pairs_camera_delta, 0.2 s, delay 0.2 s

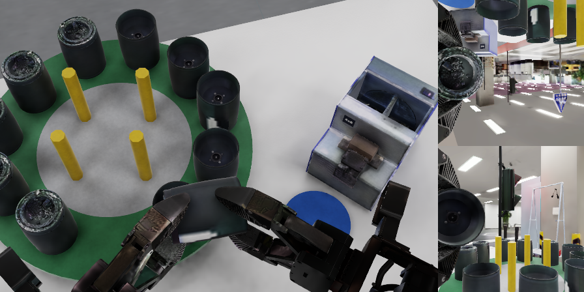R -6 72 674, -87 -42 25, 0 50 86, 69. L -32 75 671, 63 -67 39, 0 -50 -87, 71. Camera 838, 0 -50 -87

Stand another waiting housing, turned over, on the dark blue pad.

R: position x=+11 y=-4 z=+4 rotation rx=+2.5 ry=+5.1 rz=-4.1 grip=-23 | L: position x=-27 y=+23 z=-11 rotation rx=+1.4 ry=-1.7 rz=+2.9 grip=+16
